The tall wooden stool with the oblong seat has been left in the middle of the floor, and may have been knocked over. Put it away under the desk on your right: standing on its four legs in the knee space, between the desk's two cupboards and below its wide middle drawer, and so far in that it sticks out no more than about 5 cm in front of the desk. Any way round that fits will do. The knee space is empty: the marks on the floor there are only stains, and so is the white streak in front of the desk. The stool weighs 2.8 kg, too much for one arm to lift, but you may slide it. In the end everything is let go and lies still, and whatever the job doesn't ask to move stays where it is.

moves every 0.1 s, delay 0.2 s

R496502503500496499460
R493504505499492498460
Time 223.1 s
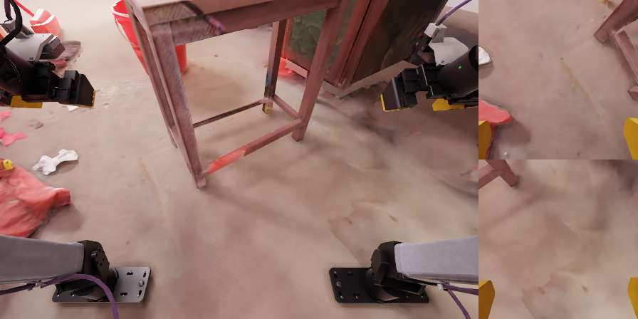C551 R587568340500589545600499502093 L411567340499589547600500501093

R486509510499485495470
R480513514499479493491
R477515517499475492495
R478514520500474491500
R478513521501474491500
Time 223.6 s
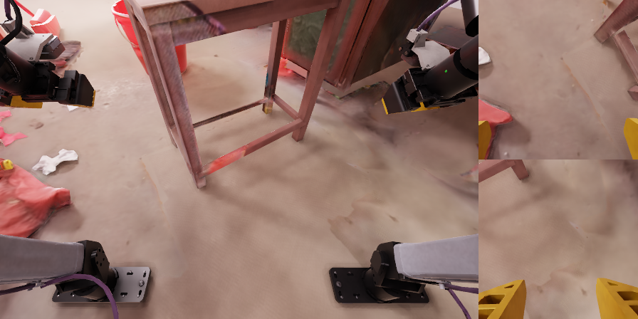C551 R582571341496591542599497516046 L411567340499589547600500501093

R478514521501473490500
R477514520501473490500
R478515519502473490500
R477516519502473490500
R477517519502473490500
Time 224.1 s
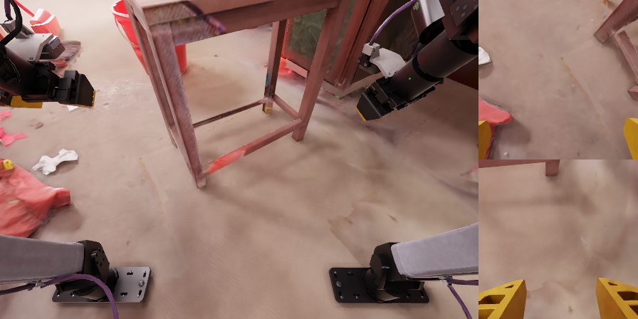C551 R572577348491592538587489548046 L411567340499589547600500501093

R477517519502473490500
R477518519501473490500
R477518518501473490500
R476518518502473491500
R476518518502473491500
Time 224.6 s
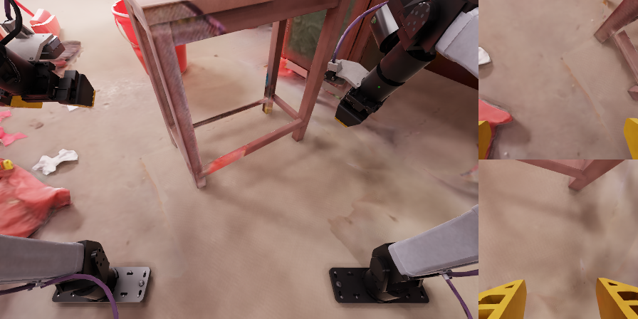C551 R563584353488593533565482574046 L411567340499589547600500501093

R476518517502473491500
R476519517502472491500
R476519517502472491500
R476518518503472491500
R476517519503472491500
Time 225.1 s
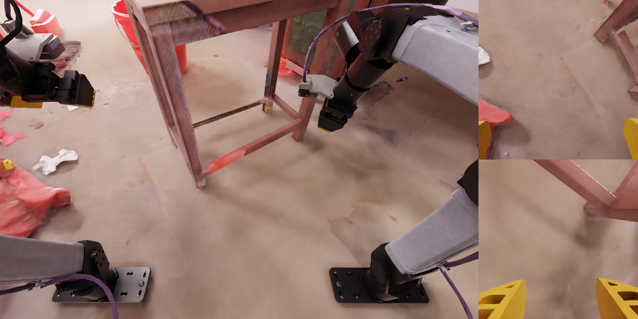C551 R553593358487595528536478591046 L411567340499589547600500501093

R476516520504472491500
R477515521504472492500
R478514522505472492500
R480515523505472493500
R483515524504473493500
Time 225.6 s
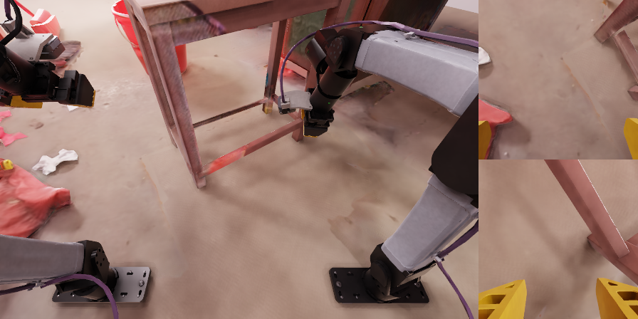C551 R545602363488597523501477597046 L411567340499589547600500501093

R486514523504475494500
R488511521504478495500
R491509517503481496500
R492506514503484496500
R493505513502487497500
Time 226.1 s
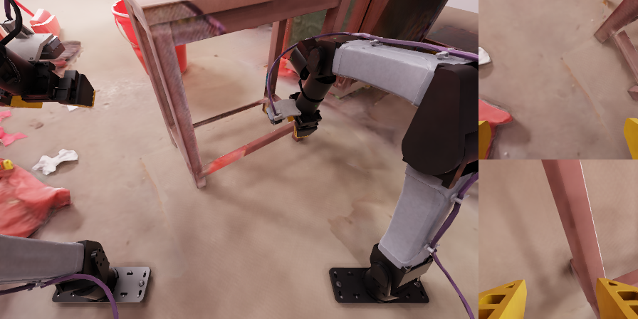C551 R540610370488597521472477593046 L411567340499589547600500501093

R494504511502489497500
R494504510502490498500
R495505509501491498500
R495505510501491498500
R495504508501493498500
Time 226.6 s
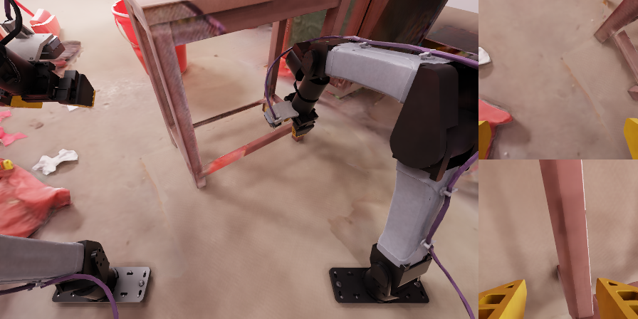C551 R539613373488597521458476588046 L411567340499589547600500501093

R496502506501495499500
R497499504501497499500
R497499503
R497499503
R497499503
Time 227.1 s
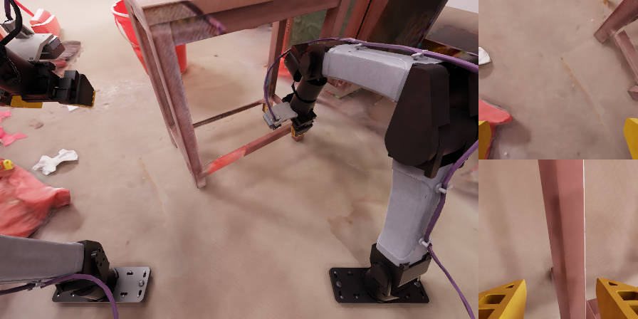C551 R538614375488597521454476586046 L411567340499589547600500501093

R497499503
hold
hold
R501501498
R501501498
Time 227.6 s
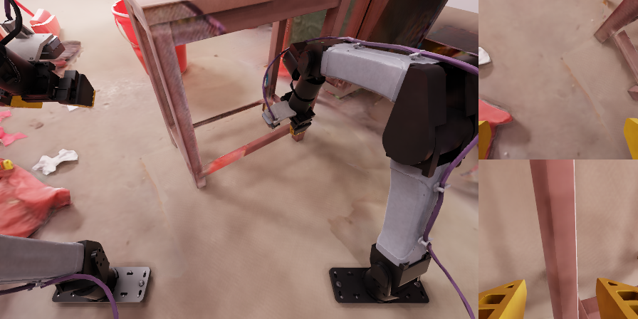C551 R537613376488597522453475585046 L411567340499589547600500501093

R501501498
hold
R501501498
R501501498
R501501498
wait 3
R500510501494500497500
R498519503489500494500
R497527504485500492500
R498531500482500491500
R501529493484500492500
R502527493488500494500
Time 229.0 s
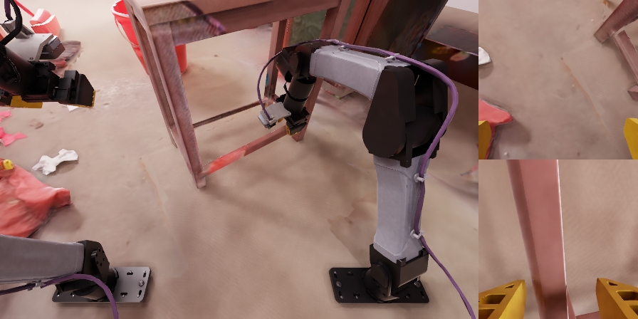C551 R536619379493599514452484586046 L411567340499589547600500501093

R502522492492500496500
R501517494495501497500
R501510496497501498487
R501506496498501499487
R502506496498501499485
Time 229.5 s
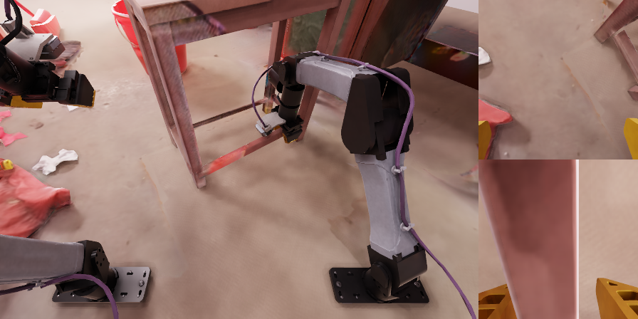C551 R536628379498600503451497587041 L411567340499589546600500501093

R501505497498501499491
R500505499499501500488
R499504500500501500492
R498504501500501501488
R498504502500501501490
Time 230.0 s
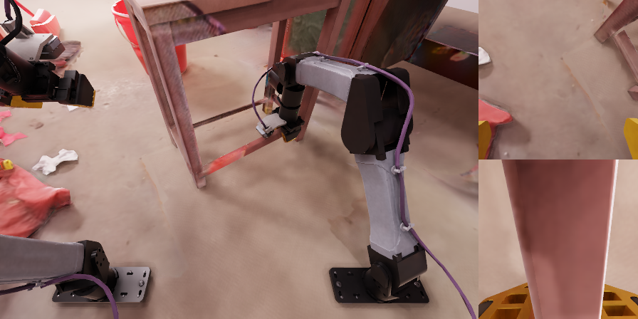C551 R537629377500600500450500587022 L411567340499589546600500501093

R498503502500503501487
R498503502500505501488
R498496504501505501481
R497489506503505502481
R496481508504505502481
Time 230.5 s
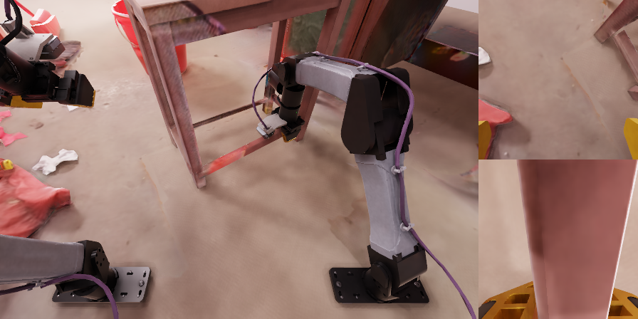C551 R537629377500600500447500585020 L411567340499589546600500501093

R495472510505505503490
R494466512507505503490
R493459513508505504490
R492457514510505505490
R492455515511505506490
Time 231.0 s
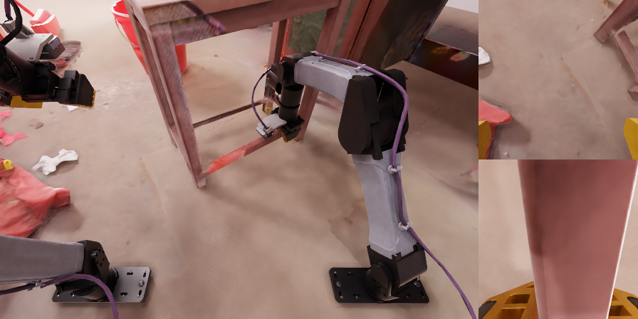C551 R537629377502600498447503585020 L411567340499589546600500501093

R491456512511506507490
R490457509512507507490
R489458501511509507490
R488460493511512507490
R487461485510514507490
R485463481509515507490
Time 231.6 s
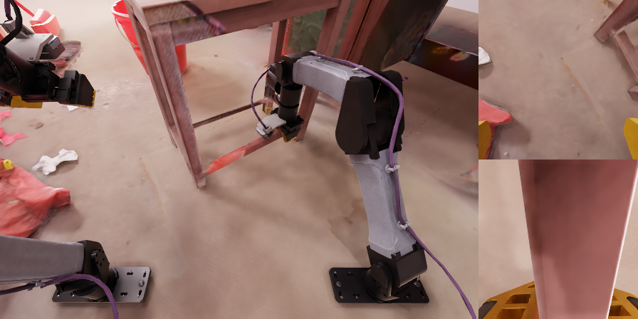C551 R537628376504600497448504585020 L411567340499589546600500501093

R482464480508515507490
R480464478508515507490
R477465476507515507490
R475466474506515507490
R474467473506515508490
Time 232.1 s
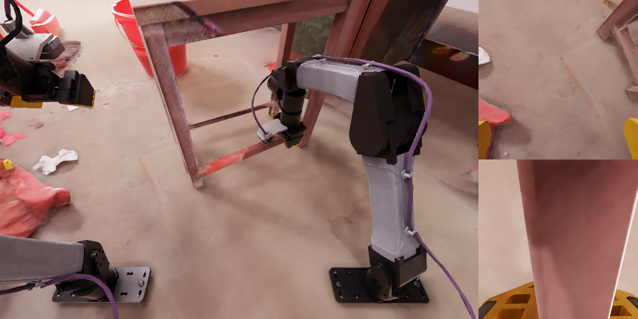C551 R538629368505600499458503591020 L411567340499589546600500501093

R472468472506515509490
R470469471505514509490
R469470471504514509490
R468470471504513510490
R467471469504513510490
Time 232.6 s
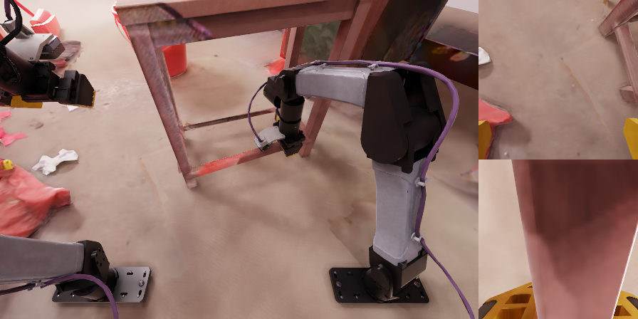C551 R536629360507600499469504595020 L411567340499589546600500501093

R466471468503513511490
R465472468503513511490
R464472468502512511490
R465473467502511511490
R464474467502511511490
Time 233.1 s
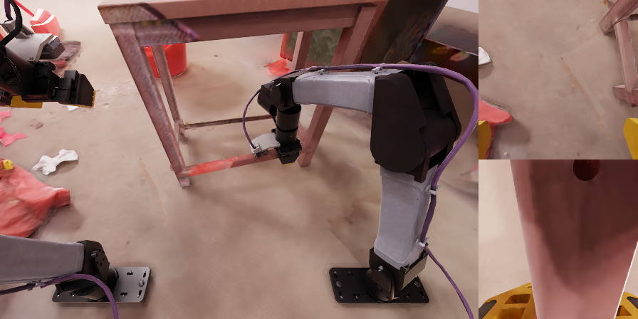C551 R533629352507600498481503598020 L411567340499589546600500501093

R500500500500500500490
R500500500
R501498506
R501498506
R501491507
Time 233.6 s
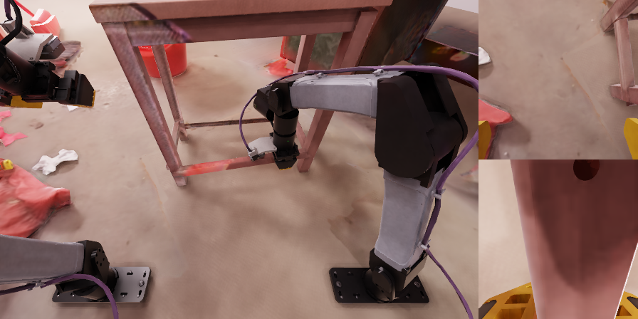C551 R531629349507600498485503599020 L411567340499589546600500501093

R499484508499498501490
R498475510
R498467512500498502490
R497462513502498503490
R497456516505498504490
R496454517507498505490
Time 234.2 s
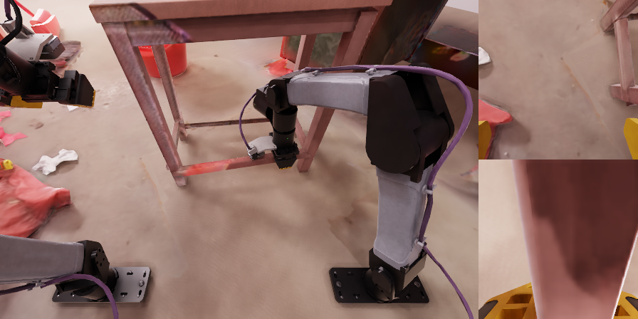C551 R531628348509599489485512598018 L411567340499589546600500501093

R496453518509498505490
R494453515511499505490
R492454512511500506490
R490455507511502506490
R488455503511505506490
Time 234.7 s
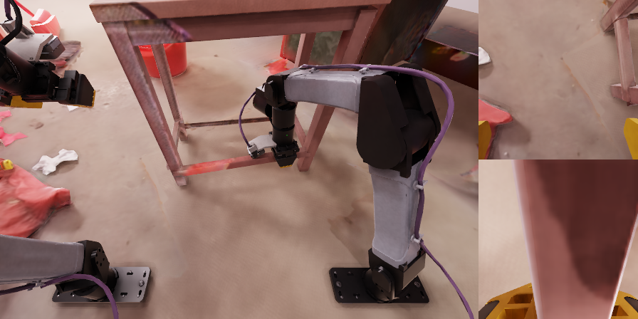C551 R532628348510598485485517597017 L411567340499589546600500501093

R486456499511506506490
R484456495511508506490
R482456494512508506490
R481456494513508507490
R480456493514509506490
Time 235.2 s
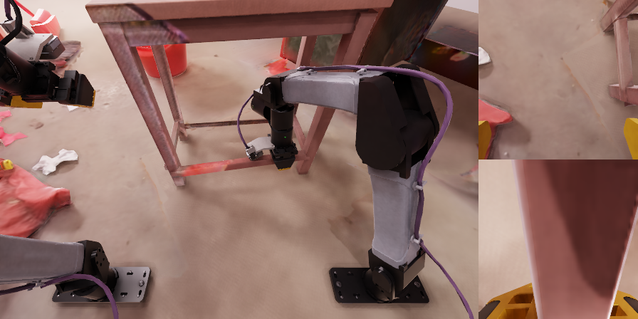C551 R530628345509598482488519597017 L411567340499589546600500501093

R479456493514509506490
R481456495514508506490
R483456500515507506490
R487458505516505506490
R490459509516503506490
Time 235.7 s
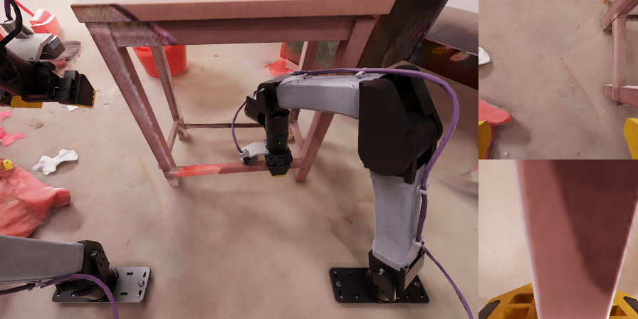C551 R526628339508598479496521598016 L411567340499589546600500501093

R493465511517502505490
R494470511518501504490
R495477510518501503490
R495482508518501503490
R495485507516501502490
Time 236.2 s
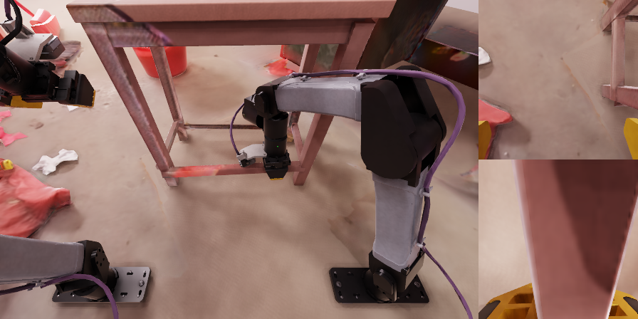C551 R525628337507598481498519598017 L411567340499589546600500501093

R496488506514501501490
R497490505512501500490
R497493504511501500490
R497496504510501500490
R497499504510501499490
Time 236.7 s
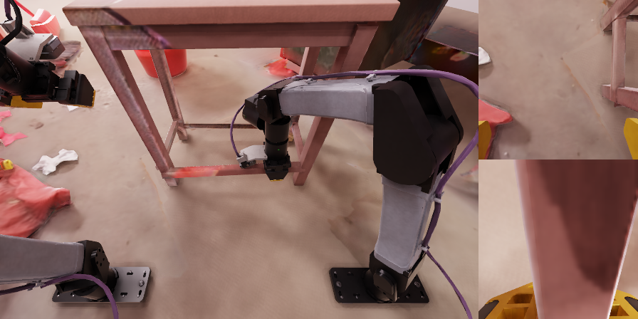C551 R525628337506599488498512599018 L411567340499589546600500501093

R497501504509501499490
R497501504508501499490
R497500504507501499490
R497500505507501499490
R497500505507501499490
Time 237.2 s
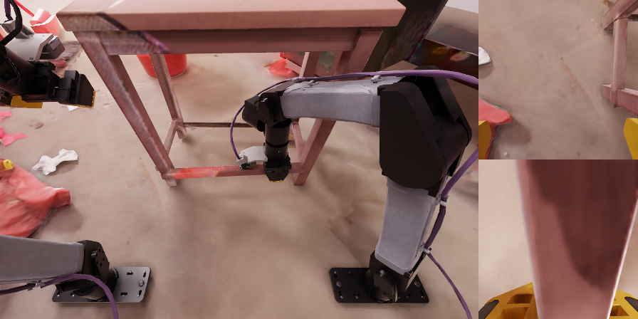C551 R525628337506599491498509600018 L411567340499589546600500501093

R498500505507501499490
R497500505507501499490
R497500505507501499490
R497500505507501499490
R498500506503501499490 L500501501500501500477
R499499507500500500490 L501503503500503499477
R500498508497499500490 L502506505500506499487
R501497508493499500490 L504509508500509498500
R501497507496499500540 L505513512501513497500
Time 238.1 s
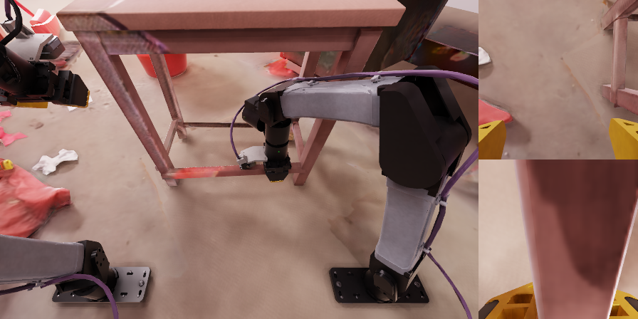C551 R525628337506599490498510599018 L411567340500589546600500500071

R500496506499499501540 L505516516502515496500
R499493506504501501540 L506517518502517496500
R500488503505502501516 L507516519503519496500
R497479502511506501510 L508516519504520496500
R494470500516509502500 L507516518504520495500
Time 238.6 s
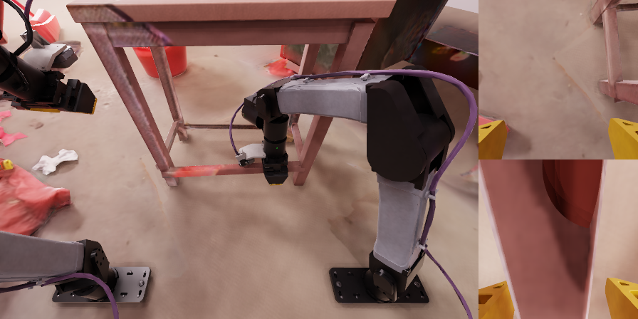C551 R524629340505599487499513599063 L412573343508589544599497487070

R493461497521512504500 L508517517504520495500
R492454497523514506500 L508517517505520495500
R495453497523517507500 L509518516505520495500
R497456497523519506500 L509518516505520495500
R501461493520521506500 L508518516505520494500
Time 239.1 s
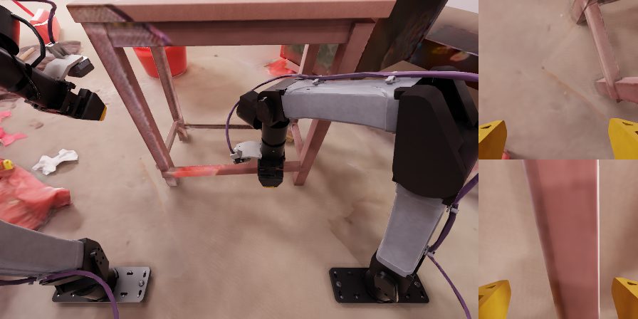C551 R520623337501600503511496599069 L414580349521588542594493466070

R504464491518522507500 L508519515505520494500
R507466489516524508500 L509520514505519494500
R509468488515525508500 L510520513505519494500
R509471486513526509500 L510520512505519493500
R510474484511527509500 L510521512505520493500
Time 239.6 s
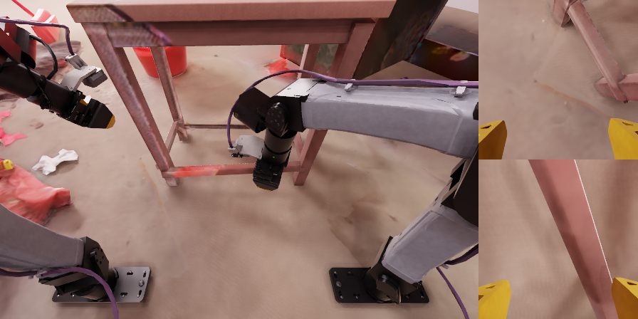C551 R519614332499598522535480591069 L415588354534586538584491447070

R512477483509527510500 L510522510505519493500
R513478482508528510500 L511522510505519493500
R515480480507528509500 L511521509505519493500
R516481479506528509500 L511521509505519492500
R519484477505528508500 L512523507505519492500
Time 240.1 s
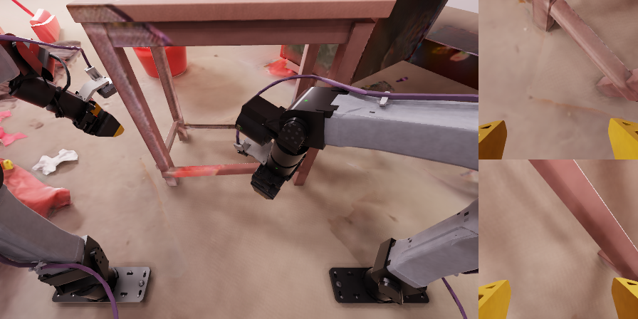C551 R520609323497595531566479572069 L418598358546583532569489429070

R522485477504528508500 L513523506505519491500
R523486476503528508500 L514524505505518491500
R524487477502528508500 L515523505505518491500
R524488477502528508500 L516523504505518491500
R525489477502527507500 L517523504505519491500
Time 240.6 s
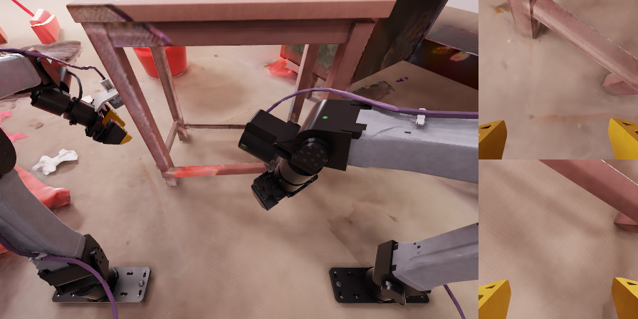C551 R522608314496594533587487547069 L420607362556579526552490415070

R525490476502527507500 L518524503505518491500
R525491477502527507500 L521523503505519490500
R526491478502528507500 L524521503505519490500
R527491479502528507500 L526521502505519490500
R528492480502528507500 L527519503506518490500
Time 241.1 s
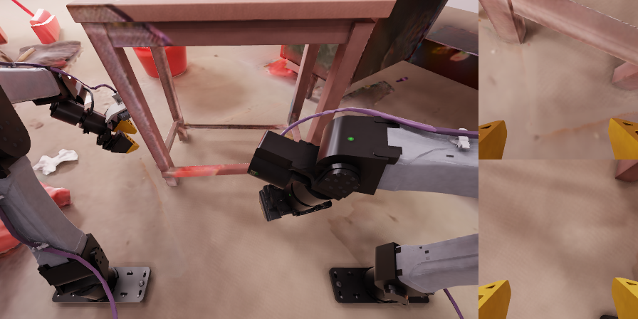C551 R525607304495595532598498521069 L422617364563575518536492407070

R528492480502528507500 L527516504506518490500
R528493483502527507500 L528514504506517490500
R527493486502524506500 L527511504505515490500
R526493490502521504500 L525508503504513491500
R524493493502517503500 L522504503503510492500
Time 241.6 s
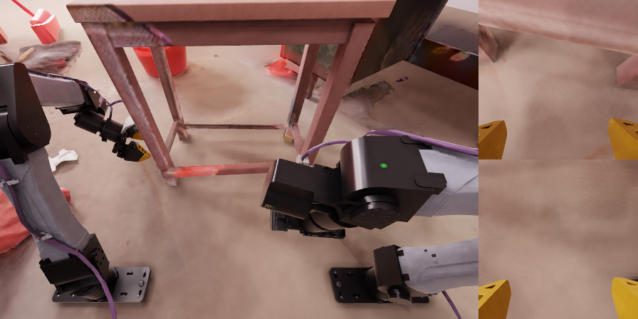C551 R529607295494595532599509490069 L430627365570571507515495401070

R522493495503514501500 L519502502503508492500
R522494497503511500500 L518501501502507492500
R521494498503509500500 L517500500501506492500
R521494499503508500500 L517501500500506493500
R521493499503507499500 L517501500499506493500
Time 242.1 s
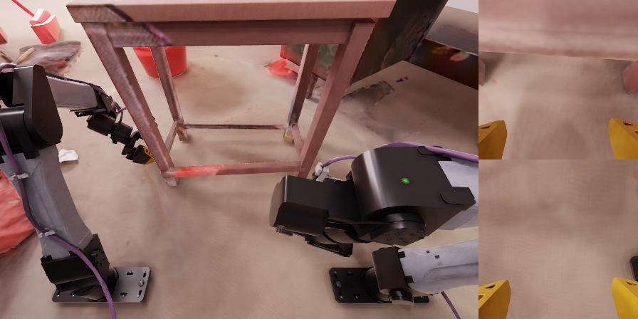C551 R532607291494595531594516471069 L435631366573568503504500400070

R520493499503506499500 L516500500499505493500
R519493501504504498500 L513499498498503493500
R519494502504502497500 L511497497498502493500
R518494504504500497500 L510497497497501494500
R518494505504500496500 L510497497497501494500
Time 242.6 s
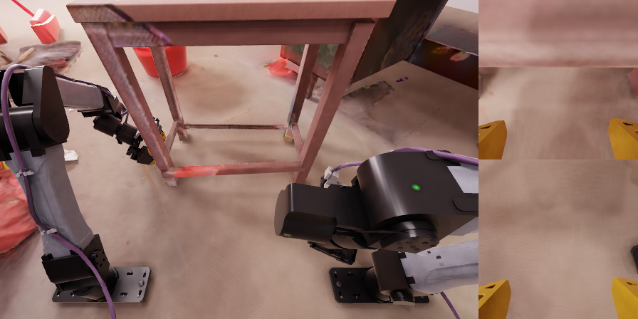C551 R533607289493595531591518462069 L437632367574567500499502400070

R517493505504499496500 L509497497497501494500
R517493505504499496500 L509497497497501494500
R515494504503499497500 L508497497497501495500
R511496503503499497500 L506497496497501496500
R507498502502499497500 L504497495497500498500
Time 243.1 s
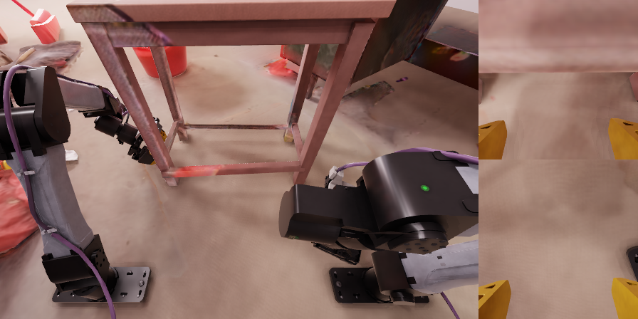C551 R535606290494594532591519462069 L438632368576565500498502400070

R503500501 L502498495497500499500
L501499496
L500499497
R498500499
R498500499
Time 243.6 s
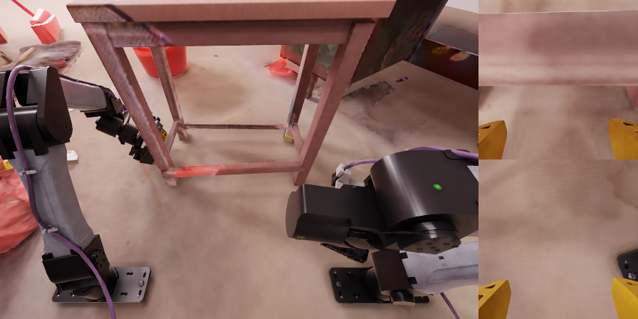C551 R538605290497594535591517462069 L440632367578563498498500400070

R498500499
R498500499
hold
hold
hold
hold
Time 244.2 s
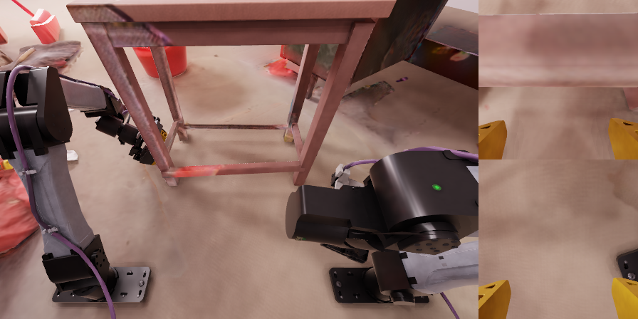C551 R538606290497594535591517463069 L440632366578563498498500400070

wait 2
L505500500
L512501500
L518502499
L521503500
L520501499501499499500
L517497501503499497500
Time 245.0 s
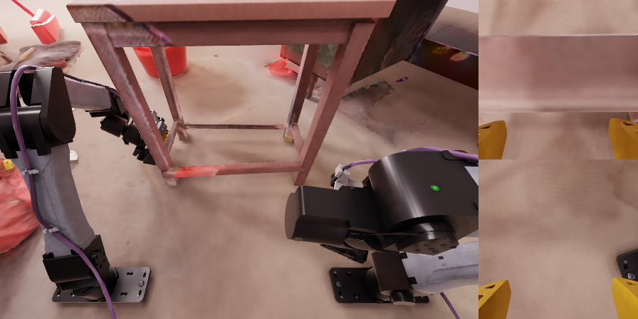C551 R537606290497594534591516463069 L444632365578563495496498400070

L517494503504499496500
L518492502505500495500
L521490501504500494500
L525488499504501493500
L529486497504502491500
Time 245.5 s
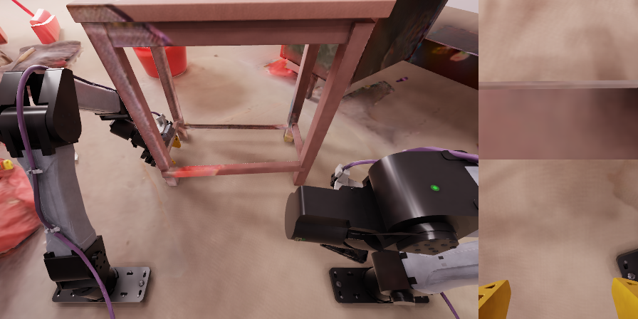C551 R537606290497594534591516463069 L449635365578563494495496400070

L533485496503503490500
L538482492504503491500
L544481489504502491500
L550480486504501491500
L555477484505502491500
